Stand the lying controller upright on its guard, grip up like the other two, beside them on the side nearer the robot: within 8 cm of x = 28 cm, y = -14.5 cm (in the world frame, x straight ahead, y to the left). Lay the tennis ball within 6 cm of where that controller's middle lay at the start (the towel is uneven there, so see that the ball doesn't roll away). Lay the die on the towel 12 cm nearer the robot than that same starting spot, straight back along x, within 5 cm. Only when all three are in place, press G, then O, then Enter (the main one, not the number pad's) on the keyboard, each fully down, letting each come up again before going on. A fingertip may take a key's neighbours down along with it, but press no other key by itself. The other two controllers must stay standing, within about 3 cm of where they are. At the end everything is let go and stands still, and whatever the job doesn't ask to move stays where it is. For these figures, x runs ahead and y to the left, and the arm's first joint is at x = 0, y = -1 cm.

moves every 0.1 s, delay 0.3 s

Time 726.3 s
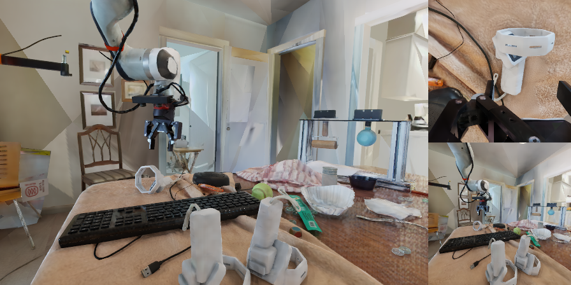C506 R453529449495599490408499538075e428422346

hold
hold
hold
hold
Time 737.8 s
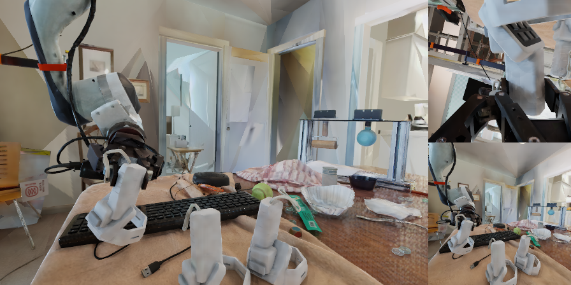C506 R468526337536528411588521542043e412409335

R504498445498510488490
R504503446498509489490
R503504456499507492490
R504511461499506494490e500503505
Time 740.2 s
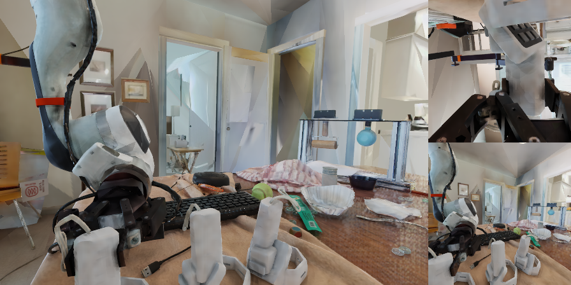C506 R472536304521513403598491520043e406420350

R498506493502501505532
R498506493502501505532
R498506493502501505532e484504505
R497502492501501505523e479506507
R498498494500500503513
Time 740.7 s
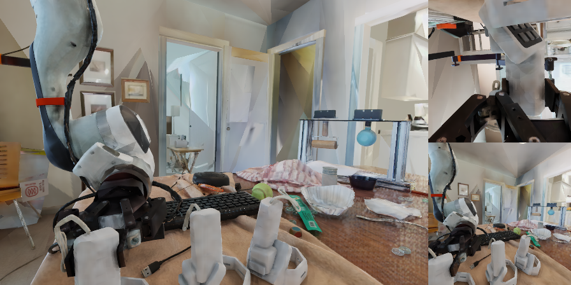C506 R472537304521514403598491519052e405420351

R497497497
R497496502e477506505
R497494505e476505504
R498488515
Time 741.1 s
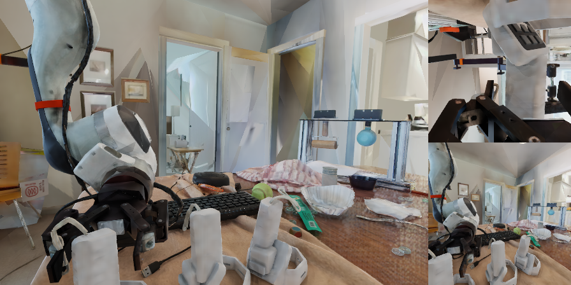C506 R472538302519516403598494518074e402422352

R497483522
R499479532501498501500
R501475540502498503500e482492489
R500477538502499503500e484492489
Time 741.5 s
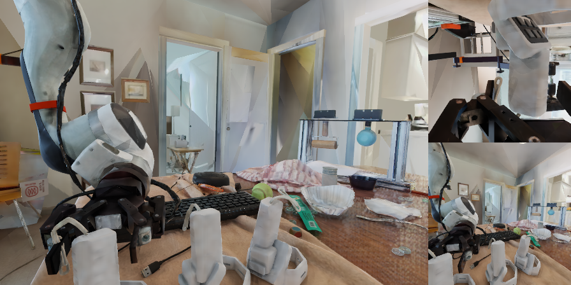C506 R471536304520516403598495520074e395423353

R503478541503498505500
R506481542504496507500
R508483542505495508500
R512484544506494509500
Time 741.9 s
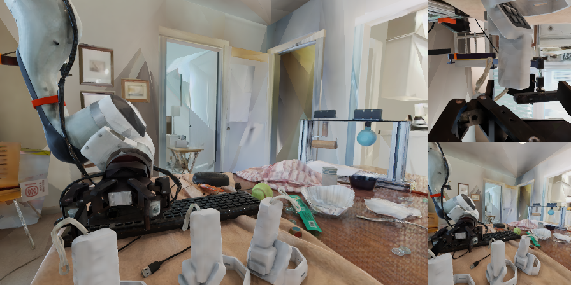C506 R472532314524518405597497524074e390422351

R515484545506493510500e511482484
R518484546506491511500
R514485534505494509500
R515486534505493509500
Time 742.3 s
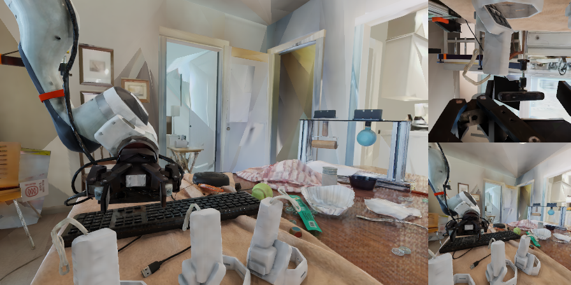C506 R475529328530525408595504532074e389420349

R518487536506492510500
R521488542507490511500
R517490533506493508500
R521491532507492509474
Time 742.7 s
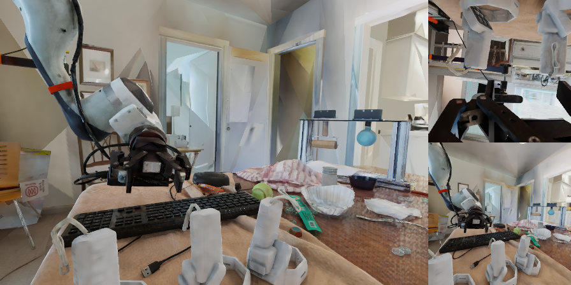C506 R479527337534531411592511539074e390418348

R525493534508491511474
R526493534508490512478
R530493535509489513488
R534493536510487515500
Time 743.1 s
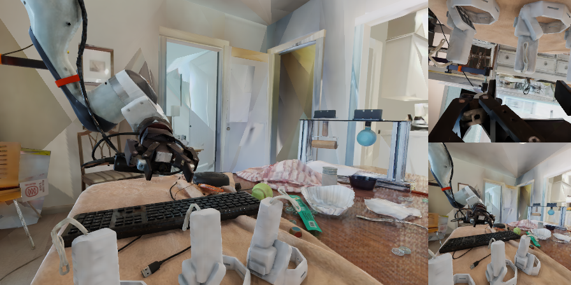C506 R483526347539538416586517548065e392417346

R528494528509490512500
R530494527510489513500
R533495528510487515500
R526495523508489512500
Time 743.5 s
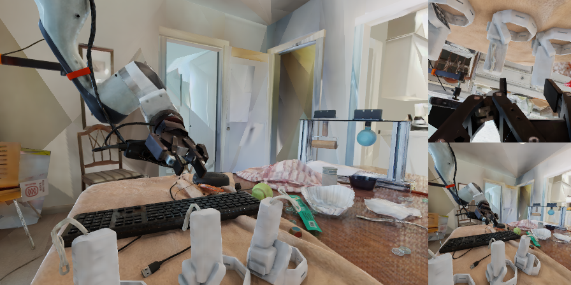C506 R492525357544548424577524559048e396415344

R529494524509488513500
R531495527510486515500
R525495523508489512500
R528494524509489513500
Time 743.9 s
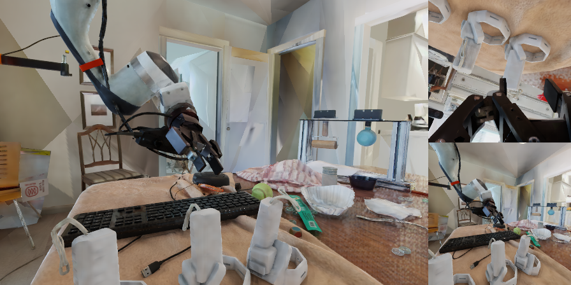C506 R501525365545561435564528571048e402412342

R530495527510487515500
R523496522508490512500
R525497519509490513500
R527499518510488515500
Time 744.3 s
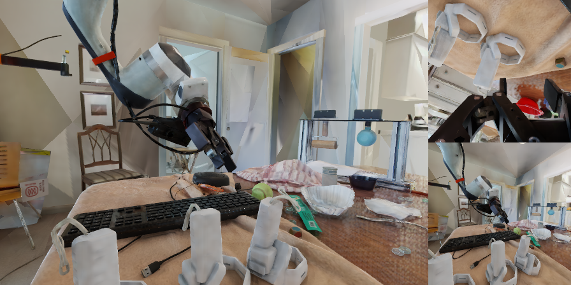C506 R509526370546569444552530580048e406411340

R530503514511485517500
R533504508512484518500
R532505500512483519500
R530506495512483519500
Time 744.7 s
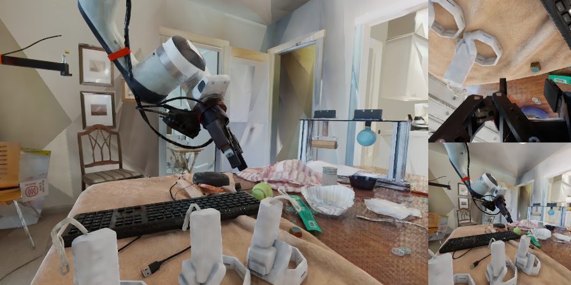C506 R518527376541580457534530589048e414411338

R529507493512483519500
R528507493512483518500
R528507494512482518500
R527507495512483517500
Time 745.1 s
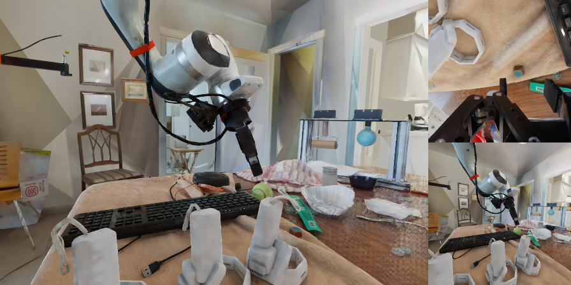C506 R527531375532590470515526595048e422411336

R521503498509487512500
R520504499507489511500
R516506501506490511500
R515508501505491511500
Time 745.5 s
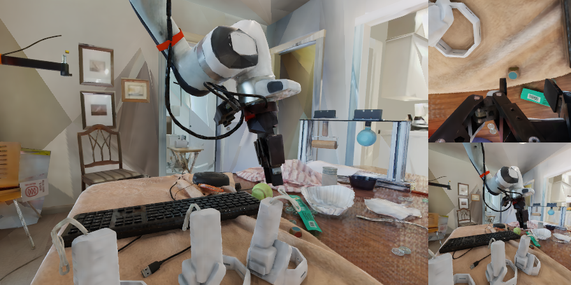C506 R535534370518597487492515599048e432412331

R514507500504493509500
R513506500503494508500
R511505501503495508500
R510504501503496508500
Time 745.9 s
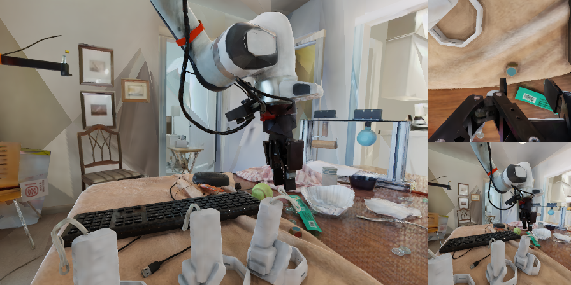C506 R539536369511599494481508598048e438414329

R511504501503496507500
R509503501503497506500
R508502501502498506500
R507502501502498506500
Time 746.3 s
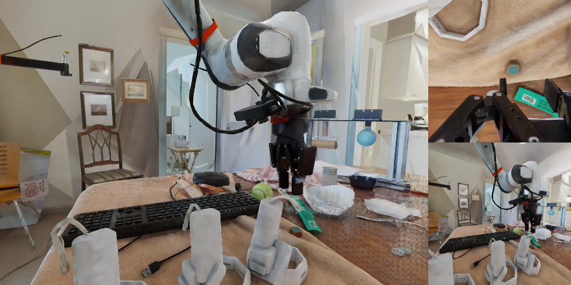C506 R542537368506600497475504597048e441416329

R506501502502499505500
R505501502502499504500
R503501502501500503500
R502500503501501503500
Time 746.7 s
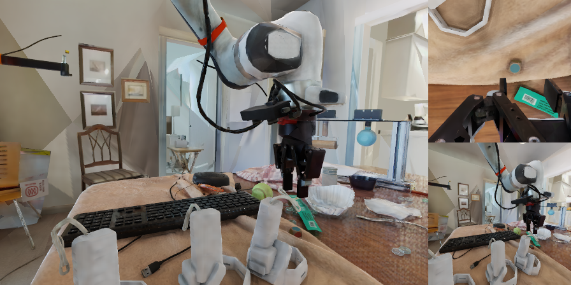C506 R543538368503600498472502596048e444417329

R501500503501501503500
R501499503501501503500
R502500501
R502500500
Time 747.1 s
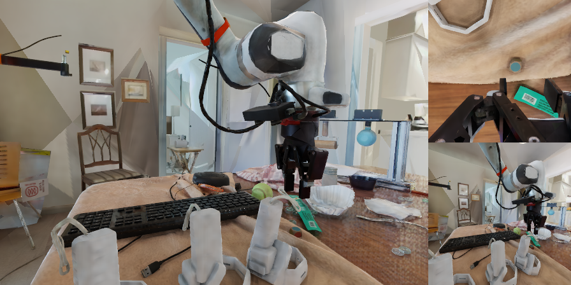C506 R544538368502600499471501596048e445418329

hold
hold
hold
hold
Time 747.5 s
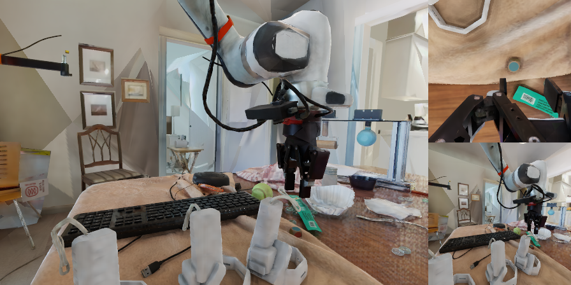C506 R545538368500600500472500596048e446419328

hold
hold
hold
R500506499500502500496
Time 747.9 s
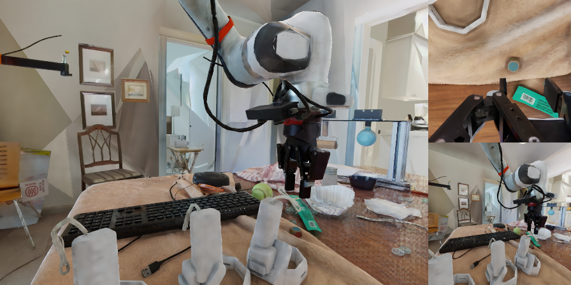C506 R544538369500600500472500596048e446419329

R500512499500504500500
R500526497500507500500
R502539496499510499500
R503535496499509498500
R504536497499508498500
R504535498500507498500
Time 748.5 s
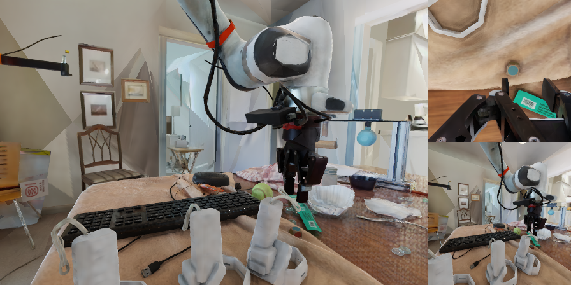C506 R544542368498600500474499597044e447420329

R504531500501506498500
R504529500501504497500
R505522500500503497500
R505516501500502497500
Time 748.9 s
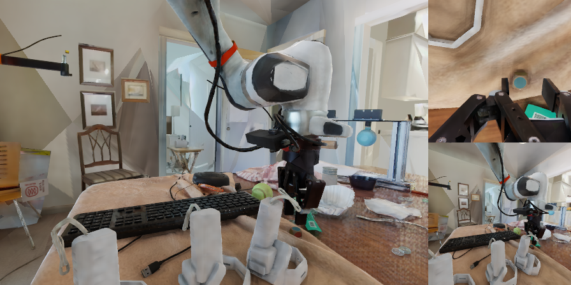C506 R543553367497600499481500598044e450425332

R504509501500502498500
R504505500
R503504499
R503504499
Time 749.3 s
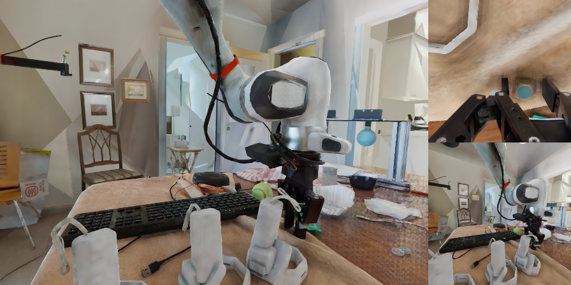C506 R544559368498600499482500598044e452428334

R503504499500502498460
R503504499500502498460
R502504499500502498460
R501502500500501499470
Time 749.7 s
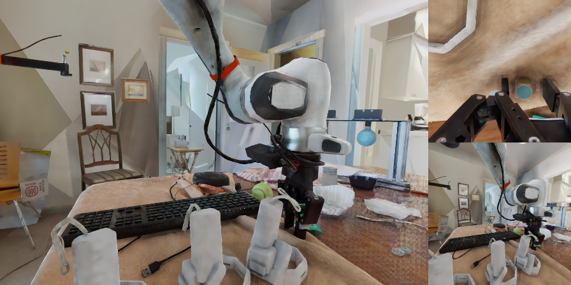C506 R544559368498600499482500598042e452428334

R500500500500500499479
R500499500500500499480
R500499500500500499480
hold
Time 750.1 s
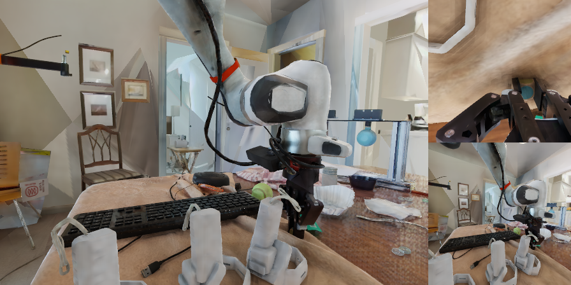C506 R545561367499600499484500599020e453429334

R498500499
R498500498
R498499498
R498492498
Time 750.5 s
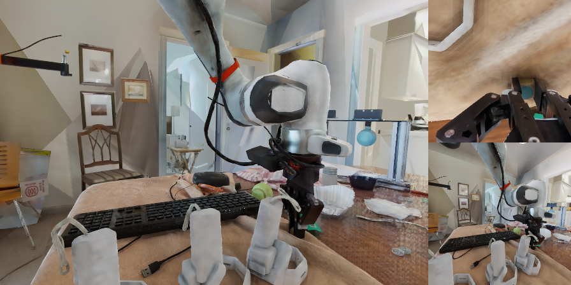C506 R545560368500600500484500599020e452429334

R498486499
R498469499
R497453498
R496450498
R494453496
R492468495
R491481495
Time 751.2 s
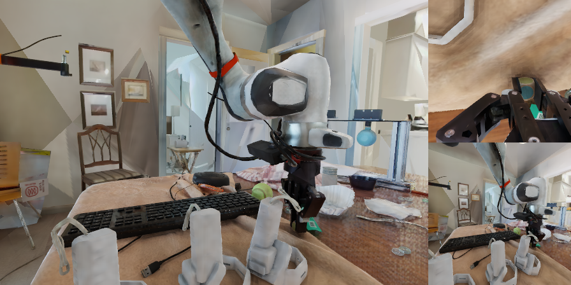C506 R547553369502600501484500599020e451426333

R491491495498500502490
R492494495498500502490
R493494495
R494492496
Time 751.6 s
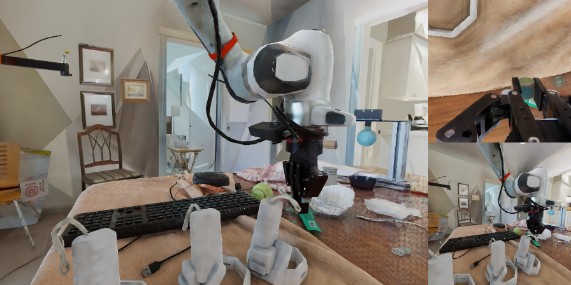C506 R546547369501600502484499599020e449423330

R495492497
R496493498
R497496498
R499499499
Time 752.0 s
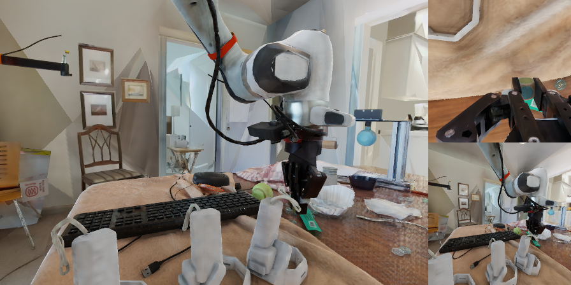C506 R545546368500600500484500599020e448422331

R500501499
hold
hold
hold
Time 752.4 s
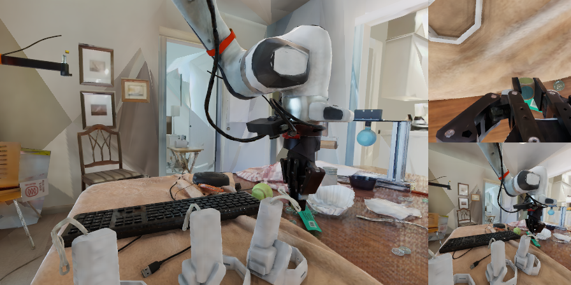C506 R544545367500600500484500599020e447421330

hold
R497498503
R494496505
R483492511
R472488516
R462486520500498500490
R457486521
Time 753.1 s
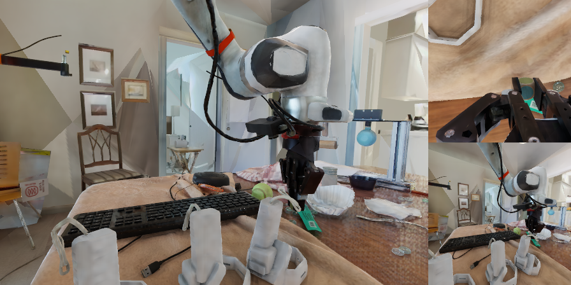C506 R544545368500600500484500599020e447421330

R457487520501497499490
R457490519501497499490
R458493519501497498490
R459495519501496498490
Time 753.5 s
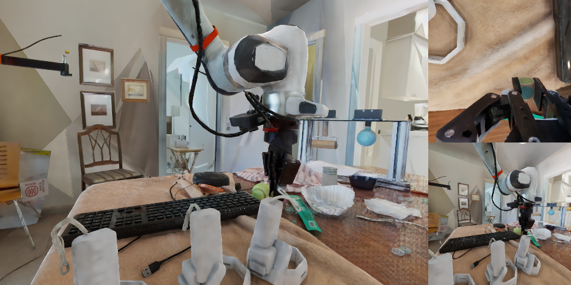C506 R533542374499600499482501598020e441417330

R470497514501497498490
R470497515502497498490
R469498517502497498490
R464498521502496498490
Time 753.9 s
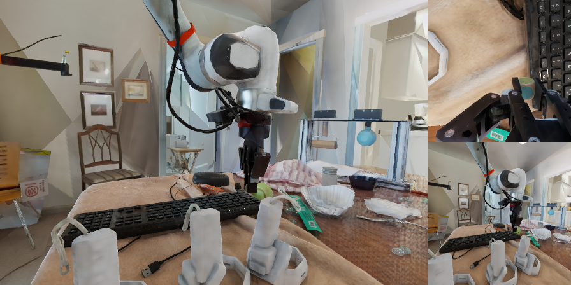C506 R519540381498600498477502597020e434412329

R471498518502497498490
R469498520502497498490
R468497521502496498490
R464497523502496498490
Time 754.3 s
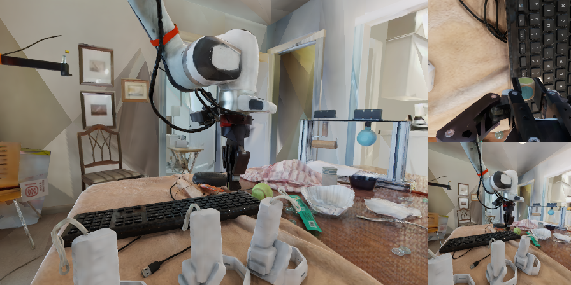C506 R509541386498600498474502596020e430410328

R471497520503497498490
R470497520503497498490
R468497521503496499490
R464497523502496499490
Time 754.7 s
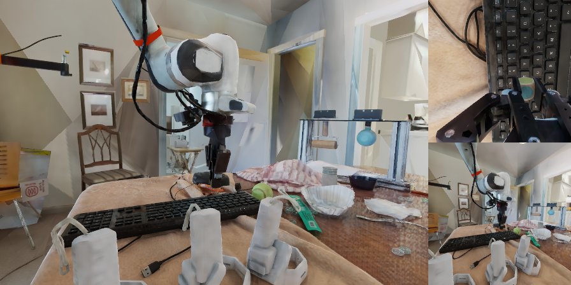C506 R500541391499600497470502595020e427408328

R472497520502497498490
R470497521502497498490
R468498522503496498490
R464498524503496499490
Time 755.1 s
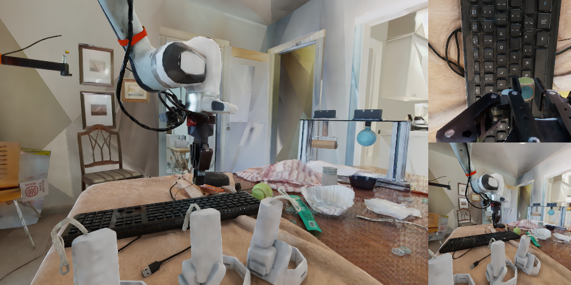C506 R488541397498600497466502594020e423407328

R472498520503497499490
R471497521502497499490
R470497522502497498490
R464497525502496498490
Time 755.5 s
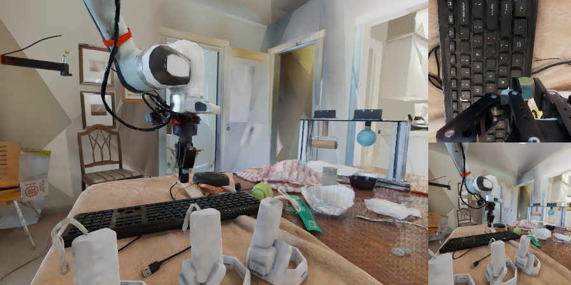C506 R479541402499600498462502593020e420406328

R471497521503497499490
R470498522503497499490
R469498522503497499490
R465498525503496499490
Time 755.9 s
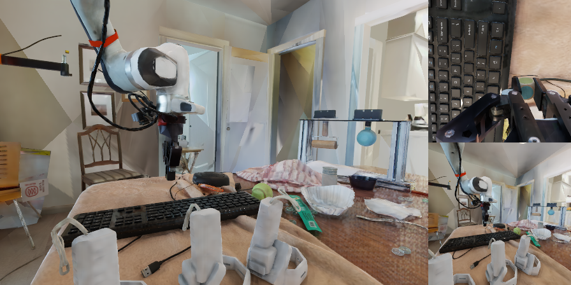C506 R467541408499600497458502591020e417406329

R471498521502497499490
R470500522502497499490
R469502523502497499490e498502505
R466504526502497499490e498503507
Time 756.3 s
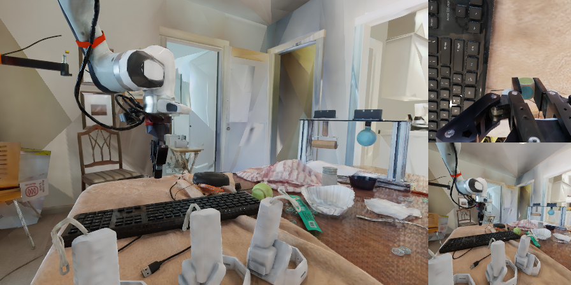C506 R456541413499600498454502589020e414406329

R465510528503497499490
R466515529503498500490
R472519527
R475526526
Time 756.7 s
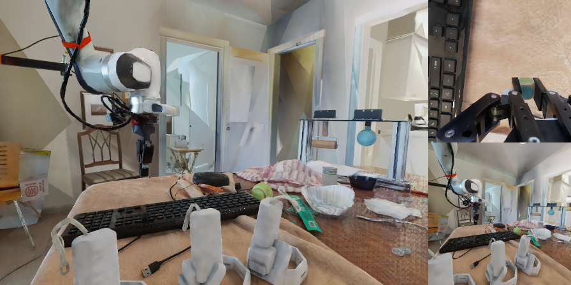C506 R446542417500600498451502587020e413406330

R479528526
R481528526
R489522523
R492520522
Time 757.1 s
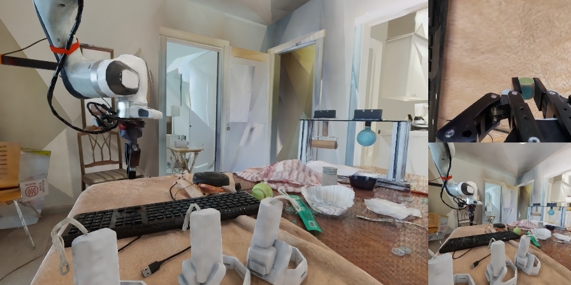C506 R436546421500600498449501586020e411407333

R494518521
R494517520
R494517519
R495515518
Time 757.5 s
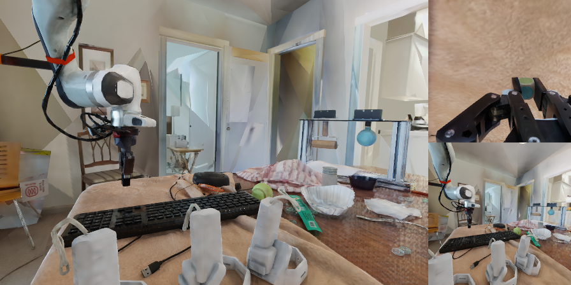C506 R432552424500600498449502586020e410410338

R496514517
R497514516
R498514516
R498512515
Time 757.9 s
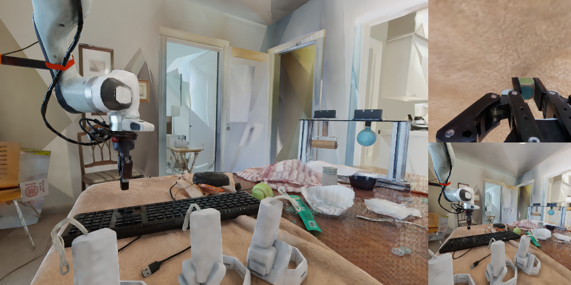C506 R430555425500600498449502586020e410412341

R498511515
R499510515
R499508515
R499507515
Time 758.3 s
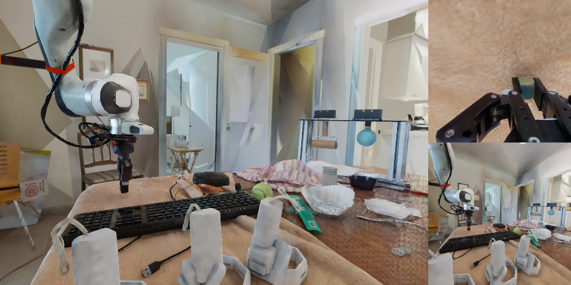C506 R430557426501600498449502586020e410413342

R499506514
R499506514
R499506512
R499505508
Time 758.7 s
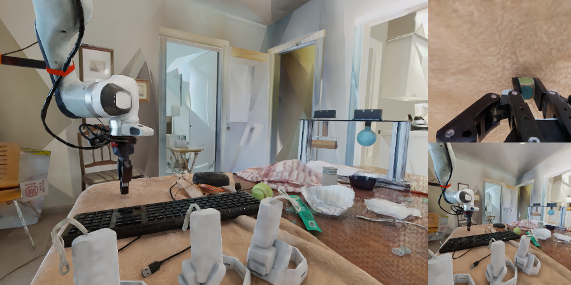C506 R430558426501600498449502586020e410414343

R500503504
hold
hold
R501498499
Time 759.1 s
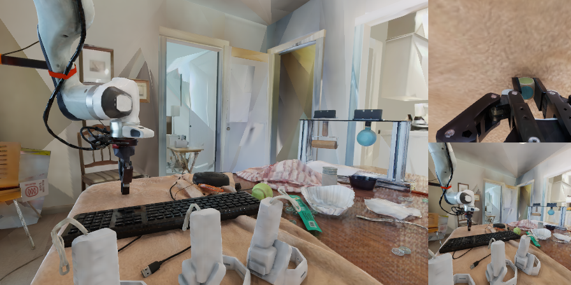C506 R429560429500600500450500587020e410415345

R501498498
R500498498
R500498498
R499498498
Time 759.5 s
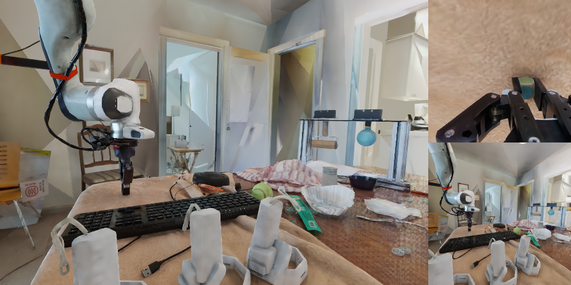C506 R429560430500600500450500587020e410416346

R499498498
R500498498
R500498498
R500498498
R500498498
R500498498
R500498498
R500499498
R500500497
R500500497
R500500498
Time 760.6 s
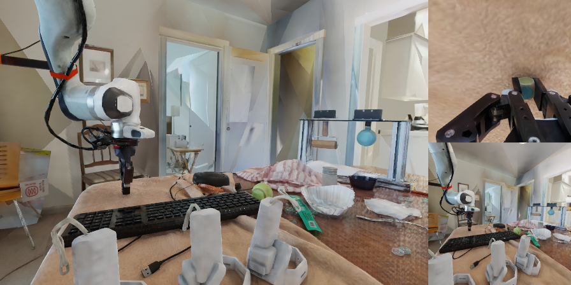C506 R429560430500600500450500587020e410416345

hold
hold
R500500500500499500528
R500500500499499500528
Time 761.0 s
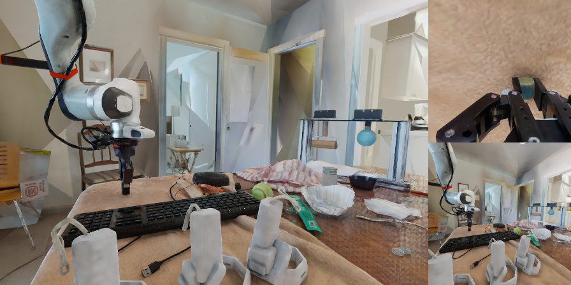C506 R429560429500600500450500587020e410415345

R500499500499499500528
R500499500499500500518
R500495500499500500509
R500491500
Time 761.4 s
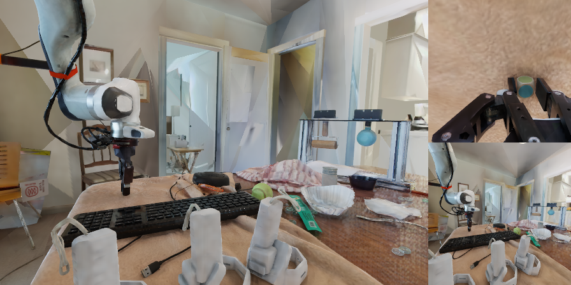C506 R429560429500600500449500586039e410415345

R505481500
R510473500
R521461499500500499539
R531452497500500499539
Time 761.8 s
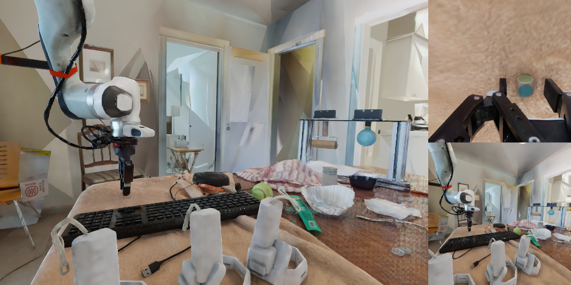C506 R429558429499600500449500586048e411414343

R544449496500499499536
R554450495500499499527
R556461496499497498517
R554472497499496498508
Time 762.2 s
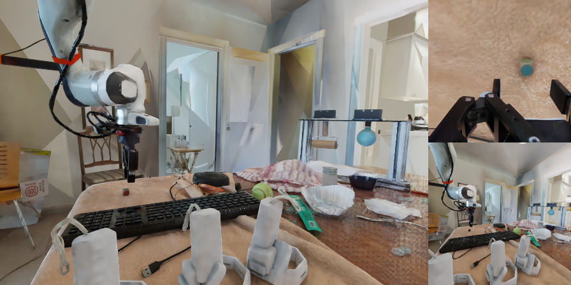C506 R434548429499600500450499586066e411411338

R549482499499496498500
R548491500499495498500
R549495501499493498500
R551498502499493498500
